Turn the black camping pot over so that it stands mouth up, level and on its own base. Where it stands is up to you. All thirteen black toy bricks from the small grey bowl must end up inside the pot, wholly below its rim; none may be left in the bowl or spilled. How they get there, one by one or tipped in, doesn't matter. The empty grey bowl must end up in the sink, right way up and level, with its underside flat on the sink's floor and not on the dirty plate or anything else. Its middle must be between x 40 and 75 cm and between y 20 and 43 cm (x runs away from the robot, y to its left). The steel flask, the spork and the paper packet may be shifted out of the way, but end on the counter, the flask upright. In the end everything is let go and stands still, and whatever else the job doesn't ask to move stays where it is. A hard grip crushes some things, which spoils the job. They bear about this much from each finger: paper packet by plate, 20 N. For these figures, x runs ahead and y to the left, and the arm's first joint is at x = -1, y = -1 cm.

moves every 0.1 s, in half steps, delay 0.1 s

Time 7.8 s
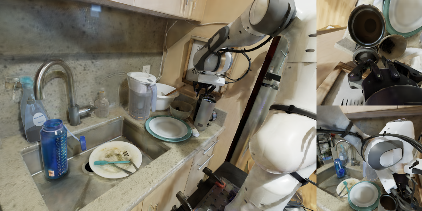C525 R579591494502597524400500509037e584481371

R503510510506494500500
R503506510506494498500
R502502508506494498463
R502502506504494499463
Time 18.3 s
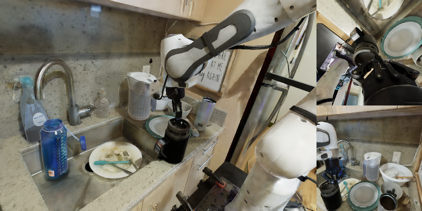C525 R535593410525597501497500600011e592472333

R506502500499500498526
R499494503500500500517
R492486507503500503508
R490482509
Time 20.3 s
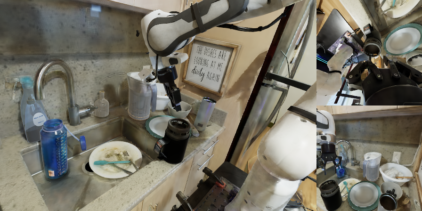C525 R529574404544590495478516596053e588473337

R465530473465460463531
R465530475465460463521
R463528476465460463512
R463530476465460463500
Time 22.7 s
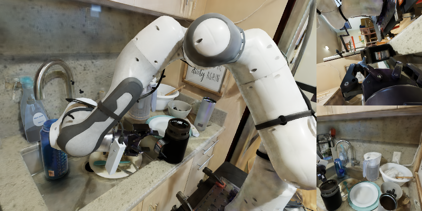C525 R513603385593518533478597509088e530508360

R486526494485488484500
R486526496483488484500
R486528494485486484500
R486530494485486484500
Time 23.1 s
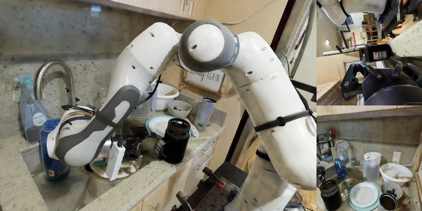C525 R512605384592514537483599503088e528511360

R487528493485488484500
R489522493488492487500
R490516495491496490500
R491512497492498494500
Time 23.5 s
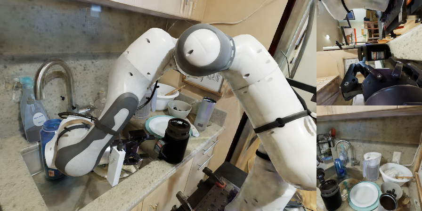C525 R511607384590512542488599499088e526513359

R491510499492498494500
R493510498492498494500
R495510497494500495500
R497510499
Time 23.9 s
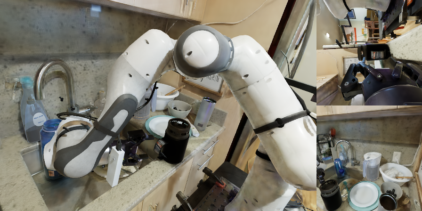C525 R511608384590511542489599496088e526514359

R497506499
hold
hold
hold
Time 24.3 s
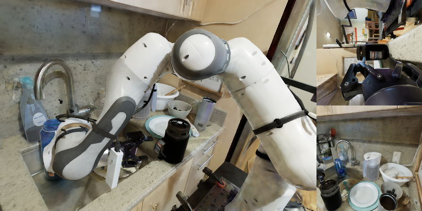C525 R510609384590510542491599495088e525516359

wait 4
R513504509
R524510518
R537514524500502500500
R544516526
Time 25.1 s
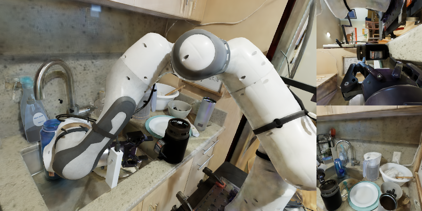C525 R511609384590510542491600495088e525516360

R544518526
R539516524
R530510516
R527506513502500506500
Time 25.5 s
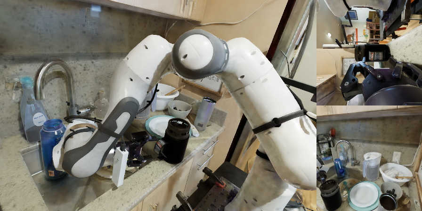C525 R515611387591508540493600495088e526516362

R526504511502500506500
R527502513502498508500
R531504511502498508500
R531502511502498508500
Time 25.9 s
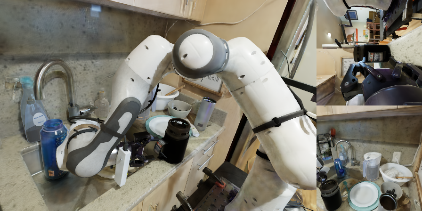C525 R517612388591508540493600495088e526516363

R526502511502500508500
R521502508502500508500
R517502507502500508500
R514502506504500505500
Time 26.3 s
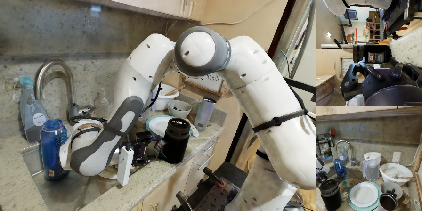C525 R519612389591509540493600494088e527515363

R514502504504498505460
R514502504504498505460
R513500502502498506460
R509498501501500504460
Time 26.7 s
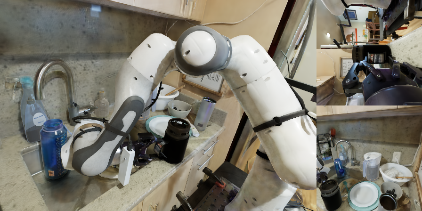C525 R520612390591510540492600495066e528513363

R504496501501500504460
R502500499501500502460
R501502497500500500460
R499502498500502500460
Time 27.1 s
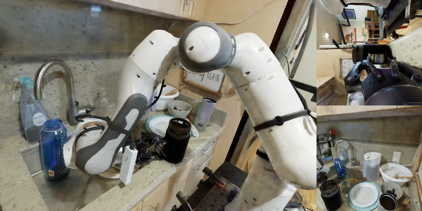C525 R521612390591511541490599495062e529512362

R499502496
R497502497
R497502497
R497502497
R497502497
R497502497
R497502497
R497502497
R497502497
R497502497
R497502497
R497502497
R497502497
R499504496
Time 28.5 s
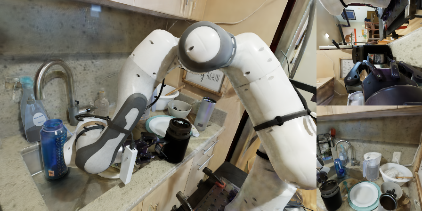C525 R521612390591511540490599496062e529512362

hold
hold
hold
hold
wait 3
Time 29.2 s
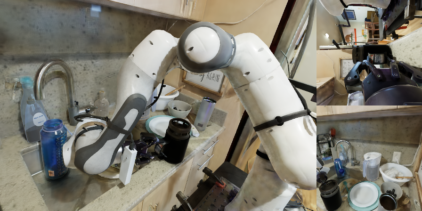C525 R520612389591511540490599496062e529512362

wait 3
R500462500495498506490
R500424500489496512490
R500402500477492522490
R503382501469488528490
R514374506464484534490
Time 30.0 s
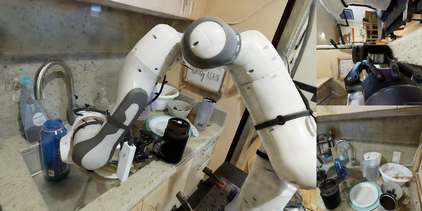C525 R517607388589521540483598488062e534505361

R526376509464482534490
R535388510464480534490
R541402510464480534490
R546418513466480532490
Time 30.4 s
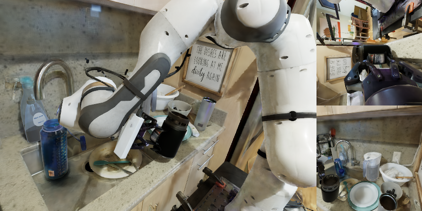C525 R514596388582543538467590470062e548490356

R549430516466480532490
R551440518468480531490
R551446518468480533490
R554450519468478533490
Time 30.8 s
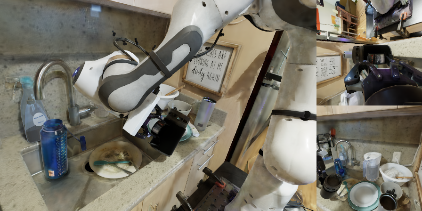C525 R515590389569565533453574452062e565479348

R554452519468478533490
R554452519468478533490
R553454517468480533490
R550464514465458515490
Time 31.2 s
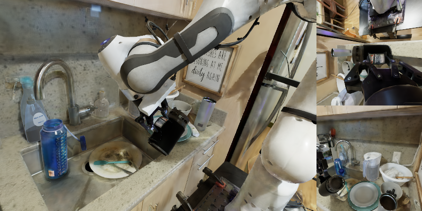C525 R516586391553582523445553436062e579474338

R545472509461434497490
R539482503455408484490
R530490497449392478490
R526492496446384473490
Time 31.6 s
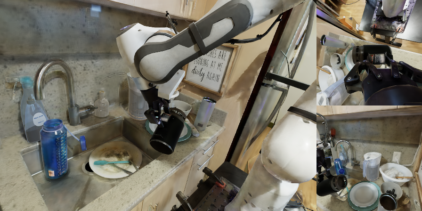C525 R519583393545587518474533409062e586473333

R527490498444380473490
R525488501443378472490
R526488502443378472490
R526486502443378472490
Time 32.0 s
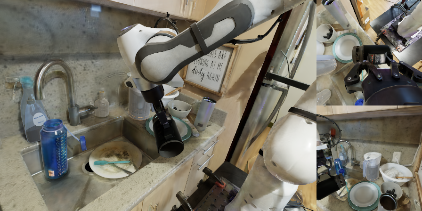C525 R519584392545588518526506404062e587473334

R526486504445378471490
R526486504445378471490
R527486506444376469490
R527486506449382470490
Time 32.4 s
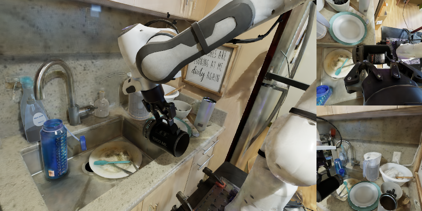C525 R519584392544588517574475438062e588473335

R528484508453388471490
R526484515469420461490
R523482520483448453490
R514482525496468445490
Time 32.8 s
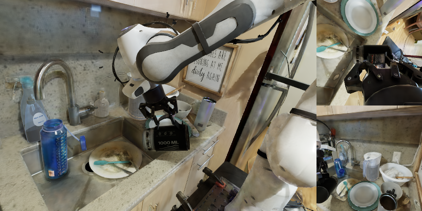C525 R520584391546587518589456486062e587473336

R499484532501476441490
R490484535504480440490
R486484536504482438490
R486480536504484438490
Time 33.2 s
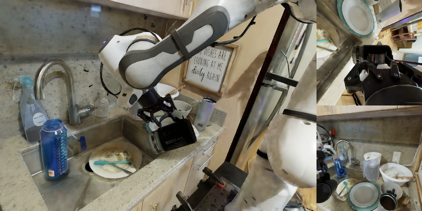C525 R520584393564574523576435495062e575475342

R486476536506486439490
R485478534506486439490
R484482530506486439490
R486494523504486440490
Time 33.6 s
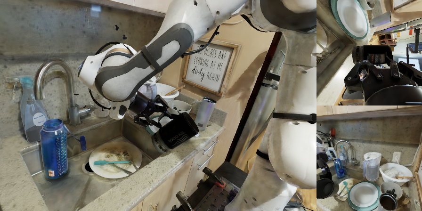C525 R519585396580554527557418497062e558482350

R488506516504486438490
R491520511504486438490
R492526507506486437490
R492526507505486442490
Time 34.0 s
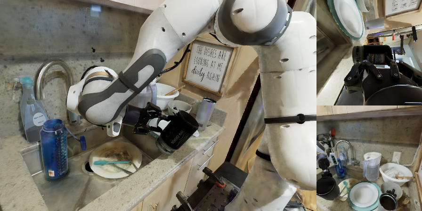C525 R518590396590531532533406498062e543493355

R490520507506488446490
R488508510505490455490
R490490514505492467490
R488482514504492472490
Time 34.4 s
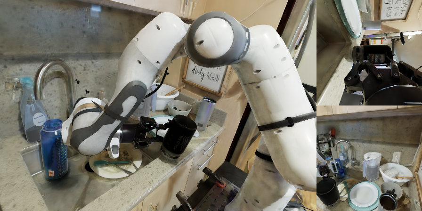C525 R518600395593508537510401498062e530507356

R490474514502494474490
R491472513502494474490
R491476513502492474490
R491478513502492474490
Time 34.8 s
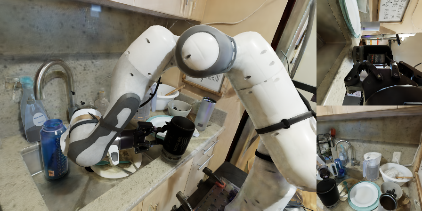C525 R518602394593502537503400497062e526512357

R491480511504492474490
R491476511503494476490
R491470513502494480490
R491464513502494485490
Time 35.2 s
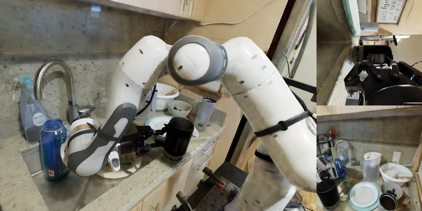C525 R518604394592495539496400496062e523517356

R492460515503496489490
R492456515501496489490
R492456515501496489490
R493466511501496491490
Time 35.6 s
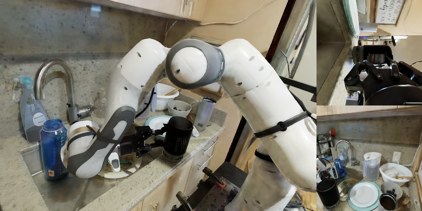C525 R517603395592492539493400496062e522519356

R497476505
R501486502
R503492501
R503496501
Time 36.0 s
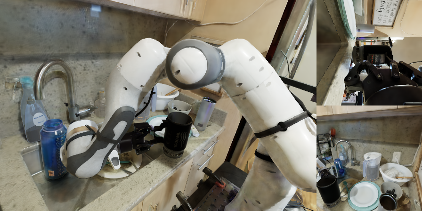C525 R516600396591488540489401495062e522518356

R504498501
R504498501
R504498501
R504500501
R504500501
R504502499
